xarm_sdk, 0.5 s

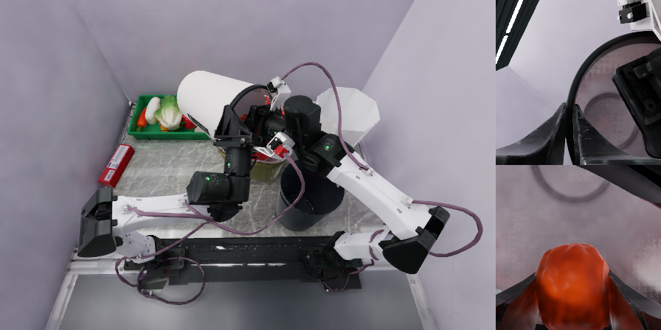R 295 -1 375, 67 70 -25, 58 -70 -42, 64. L 237 31 492, 87 -11 47, 32 -60 -73, 9. Camera -124 6 864, 51 -2 -86, -1 -100 2
right.set_servo_cartesian([294.8, -1.1, 374.6, -120.2, -60.9, -16.8])
right.set_gripper_position(610)
left.set_servo_cartesian([237.4, 30.8, 492.4, -57.1, -29.0, -114.5])
left.set_gripper_position(85)

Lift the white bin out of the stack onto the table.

right.set_servo_cartesian([293.8, 1.0, 383.4, -117.5, -61.6, -19.2])
right.set_gripper_position(234)
left.set_gripper_position(0)
